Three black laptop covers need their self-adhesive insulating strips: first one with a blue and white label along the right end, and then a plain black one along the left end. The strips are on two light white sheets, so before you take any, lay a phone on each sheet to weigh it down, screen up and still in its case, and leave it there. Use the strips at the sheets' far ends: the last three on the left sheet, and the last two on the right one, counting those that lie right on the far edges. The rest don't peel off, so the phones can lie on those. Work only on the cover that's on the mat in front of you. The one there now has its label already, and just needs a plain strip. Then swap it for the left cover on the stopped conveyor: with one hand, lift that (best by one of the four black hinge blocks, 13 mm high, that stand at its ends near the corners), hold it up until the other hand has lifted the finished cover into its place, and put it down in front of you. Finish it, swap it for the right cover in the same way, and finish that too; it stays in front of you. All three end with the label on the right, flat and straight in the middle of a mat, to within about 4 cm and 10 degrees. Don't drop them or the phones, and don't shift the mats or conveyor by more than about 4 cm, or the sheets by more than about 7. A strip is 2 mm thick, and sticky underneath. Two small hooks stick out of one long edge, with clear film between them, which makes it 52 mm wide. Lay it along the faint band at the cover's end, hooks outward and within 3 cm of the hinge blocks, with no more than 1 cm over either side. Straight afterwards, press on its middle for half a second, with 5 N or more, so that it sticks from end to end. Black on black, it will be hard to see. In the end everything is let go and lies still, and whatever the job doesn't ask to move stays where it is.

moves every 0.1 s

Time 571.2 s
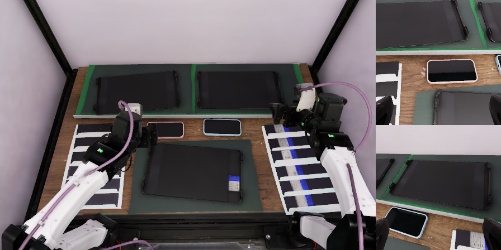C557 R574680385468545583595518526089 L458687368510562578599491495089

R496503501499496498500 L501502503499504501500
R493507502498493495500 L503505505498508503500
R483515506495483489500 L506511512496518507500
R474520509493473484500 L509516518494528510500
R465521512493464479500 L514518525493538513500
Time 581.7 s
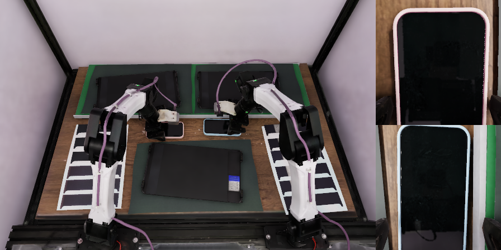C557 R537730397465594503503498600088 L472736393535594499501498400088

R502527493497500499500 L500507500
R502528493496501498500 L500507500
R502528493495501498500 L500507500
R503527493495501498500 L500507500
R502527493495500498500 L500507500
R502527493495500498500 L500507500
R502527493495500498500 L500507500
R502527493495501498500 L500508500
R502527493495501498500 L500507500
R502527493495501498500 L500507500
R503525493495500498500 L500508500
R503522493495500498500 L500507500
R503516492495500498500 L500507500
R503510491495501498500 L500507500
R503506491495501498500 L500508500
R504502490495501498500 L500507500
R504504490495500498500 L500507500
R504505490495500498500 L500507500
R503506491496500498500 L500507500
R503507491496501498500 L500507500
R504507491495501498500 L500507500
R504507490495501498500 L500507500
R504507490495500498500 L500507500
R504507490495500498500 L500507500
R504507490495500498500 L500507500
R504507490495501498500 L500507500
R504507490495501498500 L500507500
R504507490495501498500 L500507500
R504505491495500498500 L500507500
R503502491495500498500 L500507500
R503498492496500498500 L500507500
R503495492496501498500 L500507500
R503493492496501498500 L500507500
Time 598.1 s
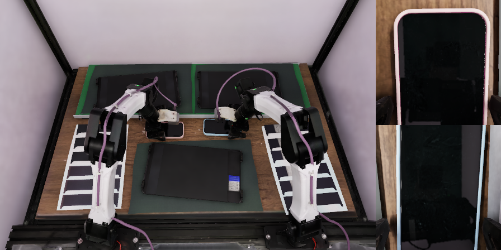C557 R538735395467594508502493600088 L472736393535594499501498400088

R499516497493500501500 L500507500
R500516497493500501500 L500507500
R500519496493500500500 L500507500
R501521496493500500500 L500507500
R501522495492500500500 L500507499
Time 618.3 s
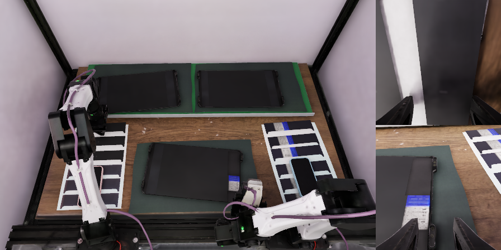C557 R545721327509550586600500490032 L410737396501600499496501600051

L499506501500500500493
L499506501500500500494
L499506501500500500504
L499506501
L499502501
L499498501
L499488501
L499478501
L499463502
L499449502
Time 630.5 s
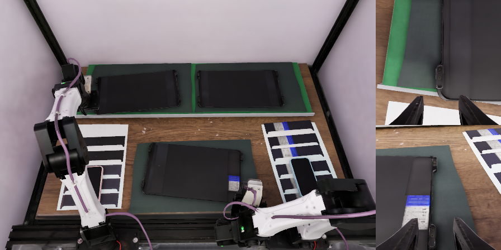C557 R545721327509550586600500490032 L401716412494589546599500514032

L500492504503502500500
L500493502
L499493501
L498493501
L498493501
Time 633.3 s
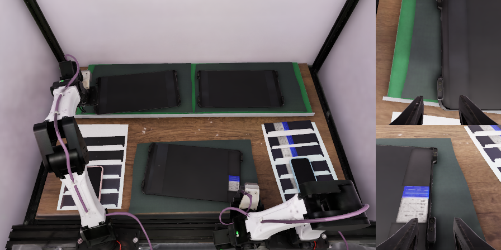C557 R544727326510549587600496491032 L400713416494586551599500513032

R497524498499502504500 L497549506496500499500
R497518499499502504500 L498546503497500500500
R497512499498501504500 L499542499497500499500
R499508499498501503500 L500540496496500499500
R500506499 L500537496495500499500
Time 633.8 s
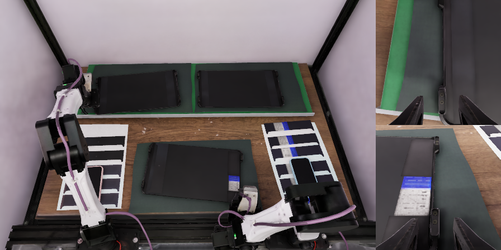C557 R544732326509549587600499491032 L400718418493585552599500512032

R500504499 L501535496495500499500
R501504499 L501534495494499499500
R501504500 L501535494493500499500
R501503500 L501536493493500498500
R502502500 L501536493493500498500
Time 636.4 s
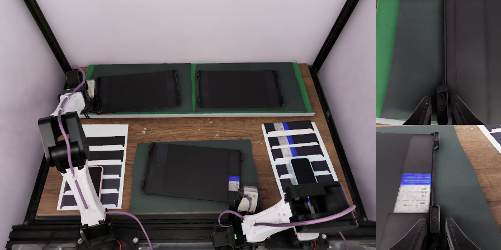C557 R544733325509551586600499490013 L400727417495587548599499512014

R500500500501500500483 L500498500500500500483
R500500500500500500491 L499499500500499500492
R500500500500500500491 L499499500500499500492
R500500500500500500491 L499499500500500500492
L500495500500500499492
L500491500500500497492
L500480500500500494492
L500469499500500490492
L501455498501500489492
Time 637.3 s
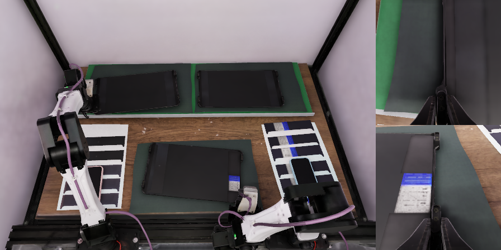C557 R544733325509550586600499490009 L399725415496589545599498514010

L503444501503500487492
L508433499505501488492
L513426495507502488492
R500494501 L520424480507503486492
R500489501 L525420466508504484492
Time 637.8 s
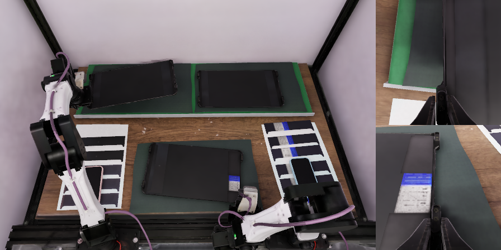C557 R544733325509550586600499490009 L399710411503591542598490515010

R500475501 L531414453509505480492
R499462501 L535413446511507477492
R497448502 L540421441510508475492
R493440503 L543433438507509474492
R492438505502500504491 L541449446505510475492
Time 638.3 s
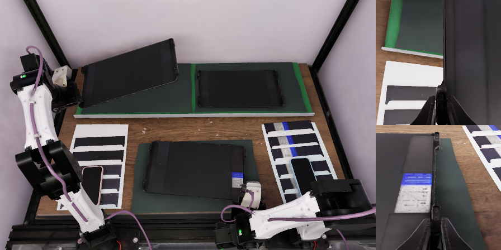C557 R545721325510552585600496491009 L405682391520585549595471512010

R493439505503500504491 L538459455504510477492
R496450505503500503491 L531473472503508482492
R496459505503500503491 L525482486504507486492
R496472504503500504491 L520486495505506489492
R494479504503500505491 L517486499506505491492
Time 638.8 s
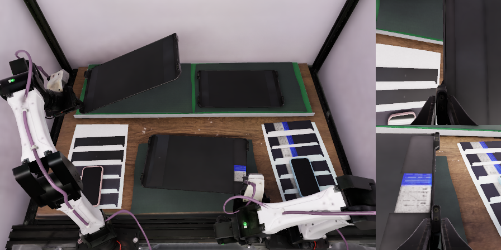C557 R545709326512552584599492491009 L410677381531583547591461510010

R492484503503500507491 L515486500506505492492
R490485503503500509491 L514486501506504492492
R488486503503500510491 L513487501506504493492
R488486503503500511491 L511488501505503494492
R489487503503500510491 L509490501504502495492
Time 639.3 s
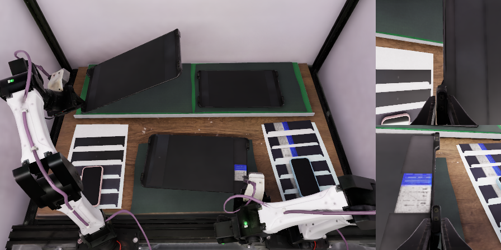C557 R545707326512552584599493491009 L413674381536580549590456506010

R492490503503500508491 L506494501503502497492
R494494503503500505491 L503497501
R495497503504500503491
R496497503503500502491
R497498502503500502491 L499501501
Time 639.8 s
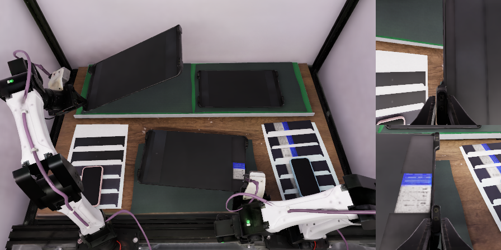C557 R544705326509552585600498491009 L414673381539578550589454503010

R498499501 L499501501
L499501501
hold
hold
hold
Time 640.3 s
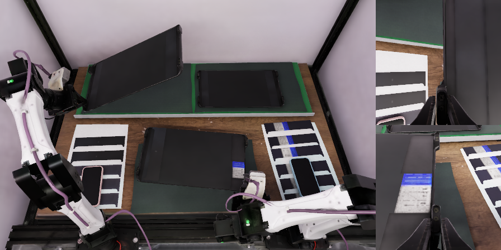C557 R543705327509550586600499490009 L414673381539578550589454503010

hold
L499501501
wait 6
R498501504
R496500508
R490500519
R485500528
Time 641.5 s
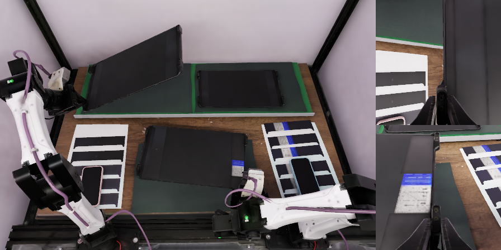C557 R543706330511551585599498488009 L414673381539578550589454503010

R478499538500496499491 L498501501
R472497543501494500491 L498501501
R465496550502492501491
R461497554502492502491
R455498561501491502491
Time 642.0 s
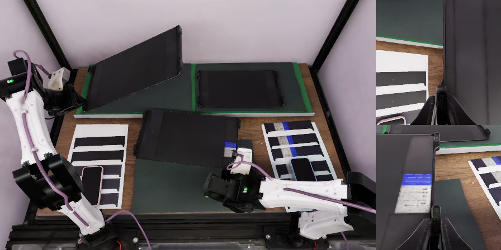C557 R537706347514550586599496486009 L414673381538578550589454504010

R448501566500490502491
R440498571499489505491
R433493575500488509491
R431489578501487511491
R432487579501487512491
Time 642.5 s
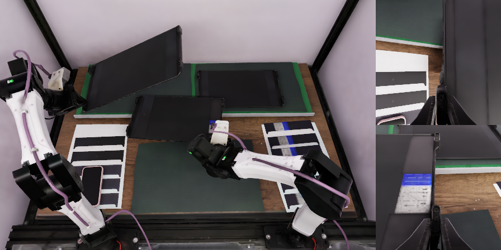C557 R524709374517551584599490487009 L414673381538578550589454504010

R434488579501487511491
R435487577501487511491
R438487573502487511491
R440487570502487511491
R444487564502487510491
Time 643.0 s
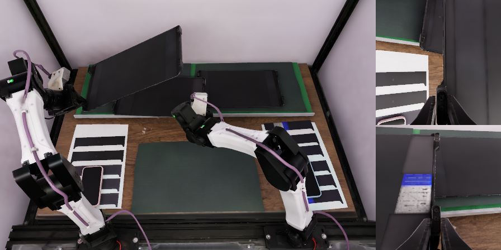C557 R507710403513552585599492490009 L414673382538578550589454504010

R448486560501488510491
R454487552500488508491
R458489546500488507491
R462491540499489507491
R464493536499489507491
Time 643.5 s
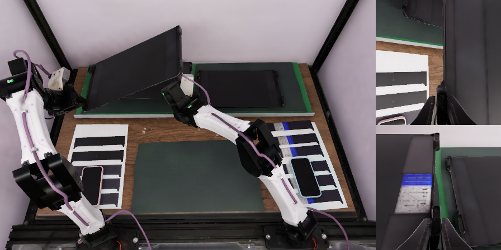C557 R496710423510551586600495492009 L414673382538578550589454504010

R468499529499489507491
R472503523499489507491
R477511514499490506491
R479515510500490507491
R480511507501490508491
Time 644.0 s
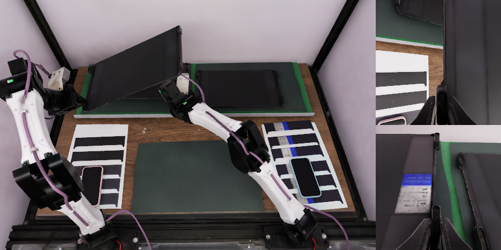C557 R493717429510553584599493493009 L414673382538578550589454504010

R480505506502490509491
R481501506502490509491
R482499505502491508491
R482497505501491508491
R482497505501491508491
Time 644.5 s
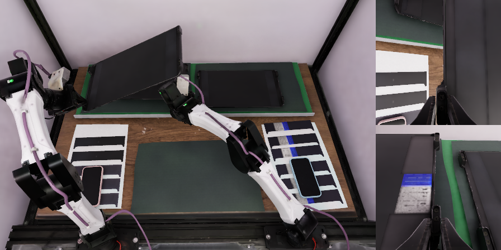C557 R493719429509552585600494494009 L414673382538578550589454504010

R482496505501491508491
R482496505501491507491
R483496504501491507491
R484496504502492507491
R487496503502494506491
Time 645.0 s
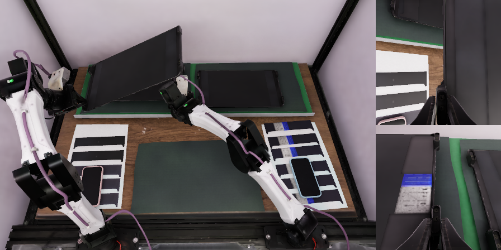C557 R490720430503553585600496499009 L414673382538578550589454504010

R490492503502496505491
R493490502502498504491
R496491502502499503491
R499492501
R500493501
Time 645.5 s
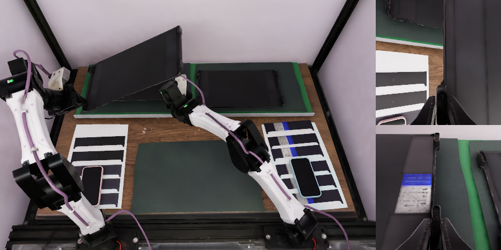C557 R488720430498552585600500502009 L414673382538578550589454504010

R501494500
R502495500
R502495500
R502495500
R502495500
R502496500
R501496500
R501496499
R501496499
R501496499
R501496499
R501498499
R501499500
R501503500
R501506500
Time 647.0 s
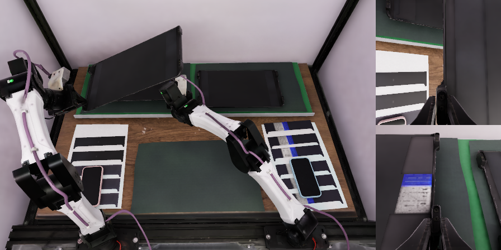C557 R488721430498553585600500502009 L414673382538578550589454504010

R501511500
R500514501
R499512502
R499514502
R499514502
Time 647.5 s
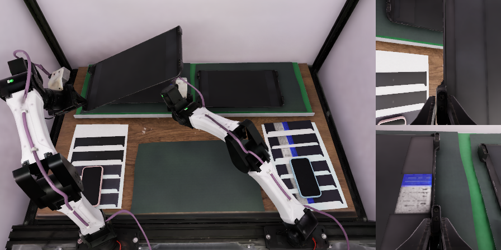C557 R488724430498552585600500502009 L414673382538578550589454504010

R499514502
R499512501
R499512501
R500513501
R500512501
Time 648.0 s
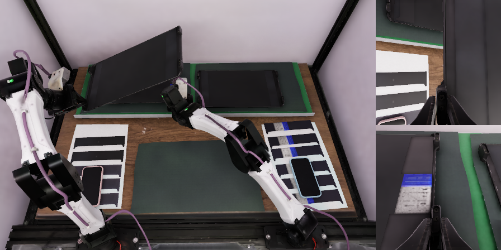C557 R488724430498552586600500502009 L414673382538578550589454504010

R500512501500501500516
R500512501500501500516
R501512501499501499514
R503519497496500496500
R504522495494500494500
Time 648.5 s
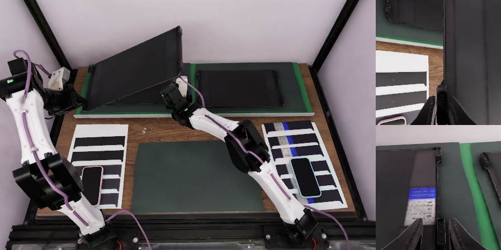C557 R487721432496547588600506501023 L414673382538578550589454504010

R504522495494500494500
R504514495494500494500
R503502496495499495500
R502477497497499497500
R500453499
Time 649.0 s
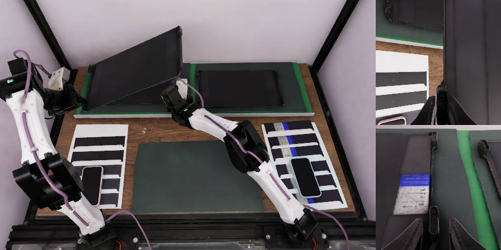C557 R488725430499552585600500501023 L414673382538578550589454504010

R505439502499501501500
R512431503498502502500
R536441507494506504500
R558457509488510506500
R582475508482515509540
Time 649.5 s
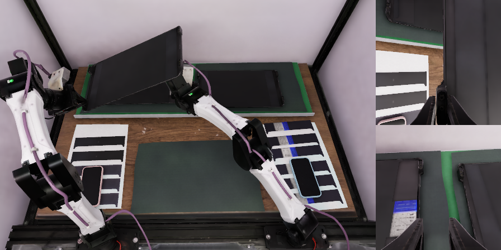C557 R498712434505557582600502493031 L414673382538578550589454504010

R594481508480519513540
R598484498479522517525 L504502496
R595484489479524520500 L507505492500500501492
R590485477479525522500 L517514480500500504492
R587489467478527523500 L526521466499499507492
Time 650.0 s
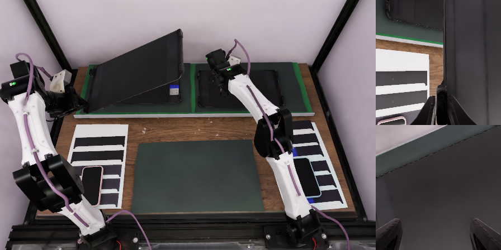C557 R539712438519577561590512457063 L416677379538579549589455504010

R585496456477529523500 L538526453500499511492
R584501448476532524500 L542525449502499514492
R580504437475535524500 L542530447503498515492
R575503431475537525500 L540536448502496516492
R567502423476540526500 L536540450501494516492
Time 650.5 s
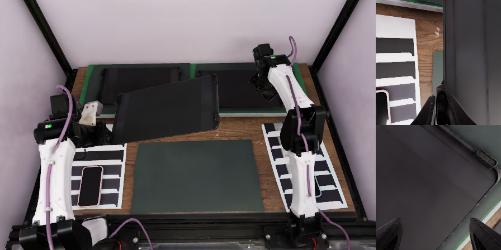C557 R576715423520594529557514419063 L437687356529583547595469497010

R561501418476542527500 L532541453500493516492
R546505421479539525500 L525538460501491515492
R533508429482536522500 L520534466502488514492
R512511448487524517500 L514531472502486513492
R497511466492514513500 L512528476503485512492
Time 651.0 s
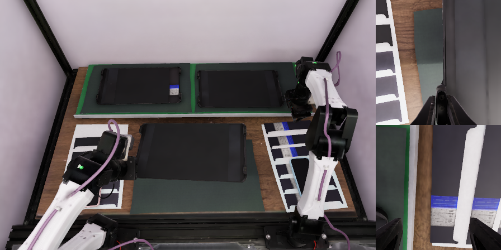C557 R599722401506600501511500401063 L454700336518588544598485490010

R487503481496506509500 L508528480504484511492
R485495489499502507500 L506529481504484511492
R488488494501501505500 L500534487505484510492
R489488494501500505500 L496538493506483509492
R489488493501500504500 L491543502507484507492
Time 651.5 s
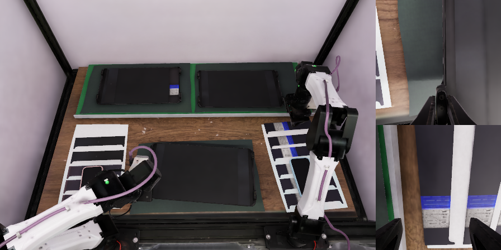C557 R598724399503600498507498400063 L461713325507591541600495493010

R490488493501499504500 L491544509509486505492
R491489493500499504500 L493535514511489502492
R493492495 L496526516511492500492
R495497496 L498512517511493500492
R497502496 L498504517511494500492
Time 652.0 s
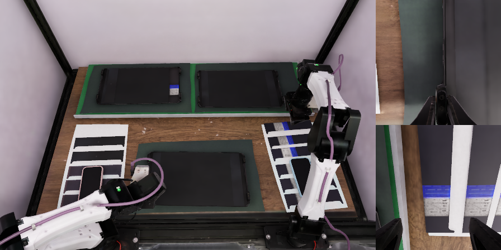C557 R596721398499600501507501400063 L460725324503591541600497499010

R498502497 L496500516511494501492
R499502498 L494500514510495502492
R500502499 L492501513509495503492
R501502500 L491501512509495504492
R501502501 L491501511508496504492
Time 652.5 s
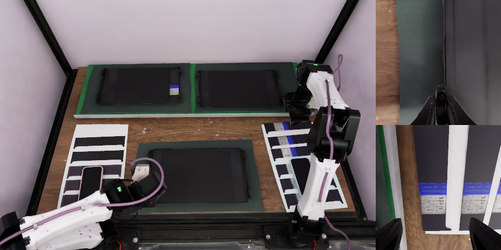C557 R595721397499600499507499400063 L460725325503590544600496501010

R501502501 L492499509507496504492
R501502501 L495498508506498503492
R501502501 L496497505504498502492
R501502501 L498498503
R501501501 L498500501
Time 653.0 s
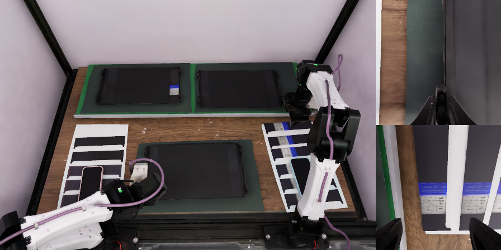C557 R595721397499600499507499400063 L459725328500587549600498504010

R501501501
R501501501
R501501501
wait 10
R501504500 L500502499
R502509500 L500503499
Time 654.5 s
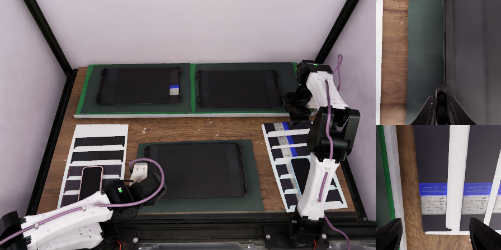C557 R595721397499600499507499400063 L458725328499587550600499504010

R503520500500499499500 L500507499
R505530498500498499500 L501510500
R505539496 L503513501
R505541497499498500500 L504515502
R505534501 L505514503
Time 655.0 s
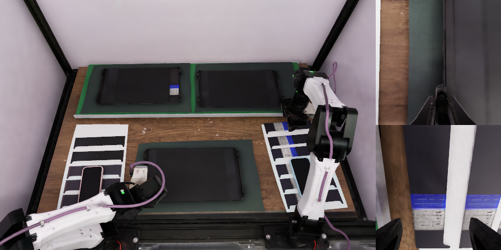C557 R596730396499600498510498401063 L457730327497588548600501504010

R504528502 L506512503501501497492
R503521501 L506508503501501497492
R502517498 L505506502
R502514497 L503504501
R502512496 L502502500
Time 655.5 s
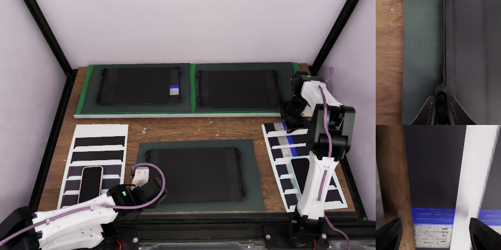C557 R596735398499600500511500401063 L458733328500587549600499504010

R502510496 L502501500
R502509495
R502509494
R502509494
R502509494
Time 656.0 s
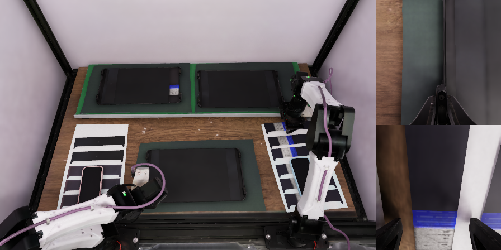C557 R596736398499600500511500401063 L459733328500587549600498503010

R502507494
R502504497
R502504497
R502504497
R502504497500501500486 L499500500500500500518
R502504497500501500486 L499500500500500500518
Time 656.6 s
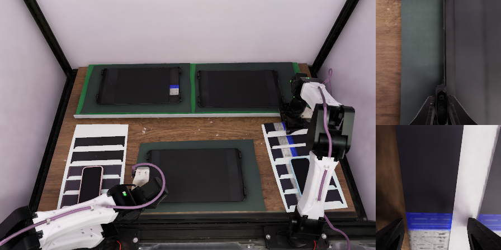C557 R596737397499600499511499401055 L459733328501587550600497503018

R502503499500501500490 L499500500500500500516
R501503501 L496502497
R501503501 L494503496498500503500
R501503501 L494503496498500503500
R501503501501500500493 L494502496498500503500
R501503501501500500493 L495502496498500503500
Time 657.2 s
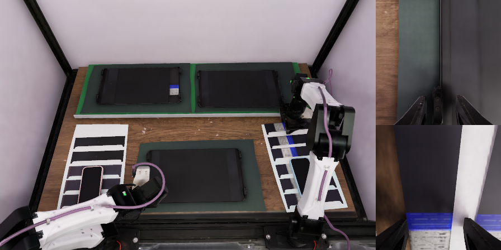C557 R596737397499600499511499401051 L460733328501587550600497503026

R501503500500500500493 L496502497
R501503500 L498501498
R501503500
R501499500 L500495500
R501495500 L501490500
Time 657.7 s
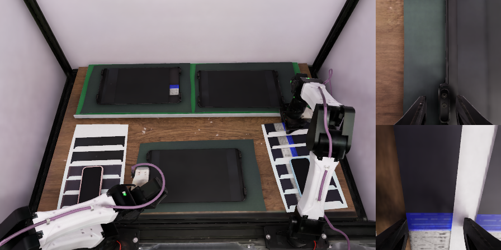C557 R596737397499600499511499401051 L458734327499587548600499503026

R501485500 L502476501
R501474500 L504462503
R501460501 L506453511500494496500
R501446502 L503455516498488496500
R491441498501496500490 L495469527493477497540
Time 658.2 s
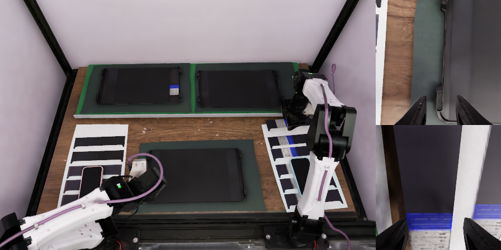C557 R596731398499600500511500401051 L458721331499587549599496511034

R481443492500491500490 L493480534489470496540
R459453481499481500504 L488490545486463493532
R441457477501473500500 L487492551487459490509
R424461470503464500500 L481491558489457487505
R418469462503460500490 L476488562491456485500
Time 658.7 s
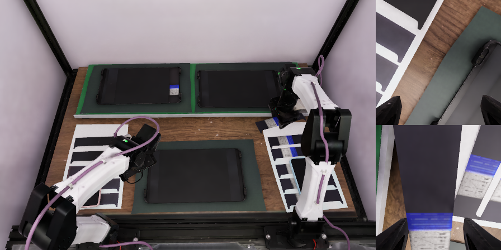C557 R580722392500600497536497407051 L450718349483595526580498560073

R423476456502458500490 L466490562491456485500
R429480455503457501504 L459492559491456485500
R435482452504456501500 L451492552492457485500
R438482448505455502500 L446492547492458485500
R443481443505454503490 L441494537493460485500
